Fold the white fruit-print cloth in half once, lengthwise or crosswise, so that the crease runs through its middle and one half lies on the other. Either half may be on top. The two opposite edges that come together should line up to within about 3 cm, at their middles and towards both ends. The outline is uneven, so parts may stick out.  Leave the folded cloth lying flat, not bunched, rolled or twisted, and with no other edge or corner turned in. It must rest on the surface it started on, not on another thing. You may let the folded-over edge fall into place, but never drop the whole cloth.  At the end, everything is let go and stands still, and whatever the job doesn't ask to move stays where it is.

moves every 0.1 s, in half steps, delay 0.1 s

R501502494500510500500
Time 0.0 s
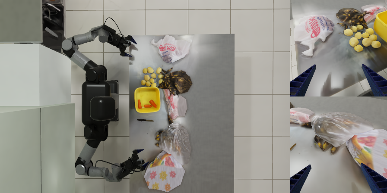C591 R504958124575560528537498407104e388926112 L482959331576556467461498408104e367919333

R501504490502520500500
R500506482502532500492
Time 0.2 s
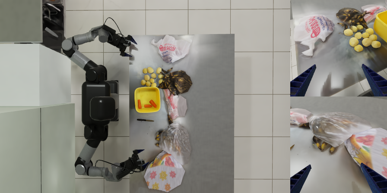C591 R504959123577560523530499405104e387925112 L482959331576556467461498408104e367919333

R502508476502542500492
R501510472502552502487
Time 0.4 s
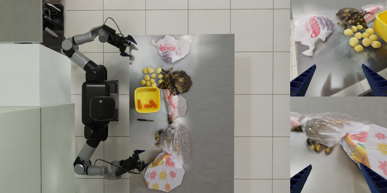C591 R504959119580560511513500401097e385924113 L482959331576556467461498408104e367919333

R499512470502560502491
R501512468502562500486
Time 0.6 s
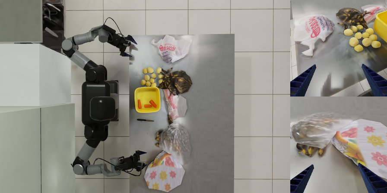C591 R504960116580560499497501400091e385922113 L482959331576556467461498408104e367919333

R501518468504566502490
R505518467504566500485
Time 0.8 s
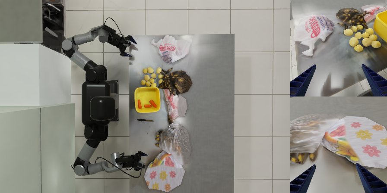C591 R504962111576561477469503405080e390920110 L482959331576556467461498408104e367919333

R505516465502566500490
R503520466502564502485
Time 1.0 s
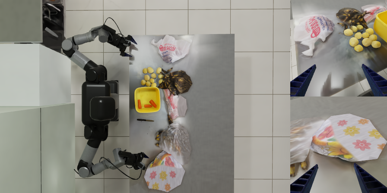C591 R504964107568561459445505416071e400917107 L482959331576556467461498408104e367919333

R503522464502560504489
R502526456502562504483
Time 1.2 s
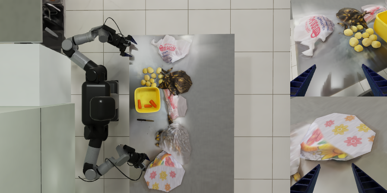C591 R505966103557562446428506431061e413908106 L482959331576556467461498408104e367919333

R500526454500564504488
R499528450498564504486
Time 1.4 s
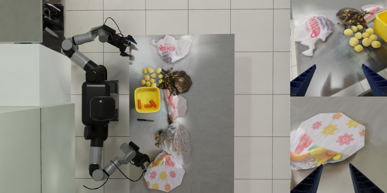C591 R505970100542564436413507450050e428893111 L482959331576556467461498408104e367919333

R499532448498564504492
R497546450500564504495
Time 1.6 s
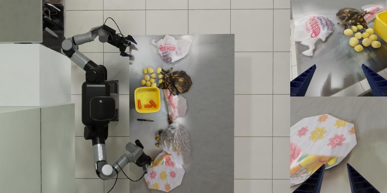C591 R505972096530565430406506466045e439884118 L482959331576556467461498408104e367919333

R504550453502564500500
R504550459502556500500
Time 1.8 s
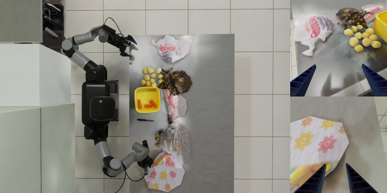C591 R504978090507566425400505495042e454883127 L482959331576556467461498408104e367919333

R505546465502548500500
R503538472502536500500
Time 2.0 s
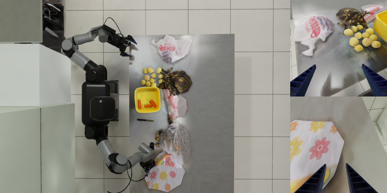C591 R504983087494567426401505513042e461887131 L482959331576556467461498408104e367919333

R504530478500526500500
R503522486500518500500
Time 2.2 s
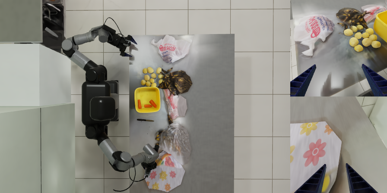C591 R504986085486567427403505523042e465891133 L482959331576556467461498408104e367919333

R503514492500510500500
R502506496
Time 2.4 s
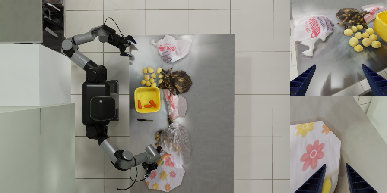C591 R505988084483567428404505527042e467893133 L482959331576556467461498408104e367919333

hold
hold
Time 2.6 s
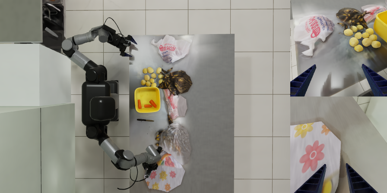C591 R505988084483567428404505527042e468894134 L482959331576556467461498408104e367919333

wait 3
R496502498
R494504497
R491506495
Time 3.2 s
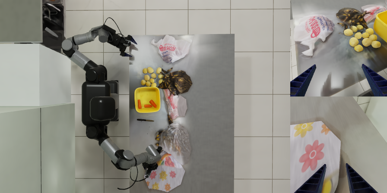C591 R504988084483567428404505527042e467894133 L482959331576556467461498408104e367919333

R491506495
R491504495
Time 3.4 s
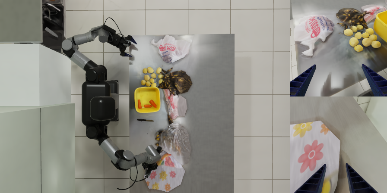C591 R504989084483567428404505527042e467894133 L482959331576556467461498408104e367919333

R496506496
R498508496
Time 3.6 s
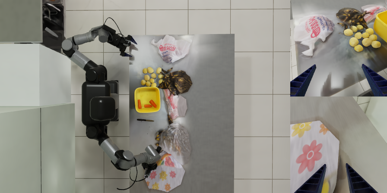C591 R503989084483567428404505527042e467894133 L482959331576556467461498408104e367919333

R500510498
R500510498
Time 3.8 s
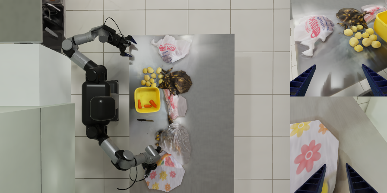C591 R503990083483567428404505527042e467894133 L482959331576556467461498408104e367919333

R500510498
R502510498
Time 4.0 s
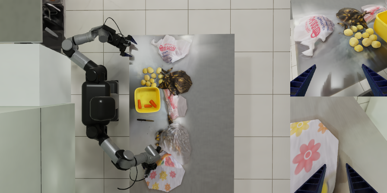C591 R503992083483567428404505527042e468895133 L482959331576556467461498408104e367919333

R502510500
R502510500
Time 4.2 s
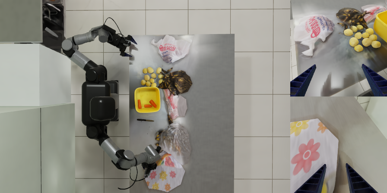C591 R503992083483567428404505527042e468896133 L482959331576556467461498408104e367919333

R502510500
R502510500
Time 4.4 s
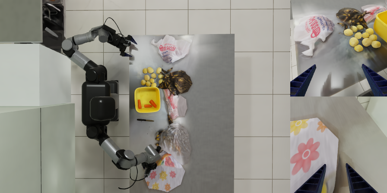C591 R503993083483567428404505527042e469896133 L482959331576556467461498408104e367919333

R500500500
R500500500
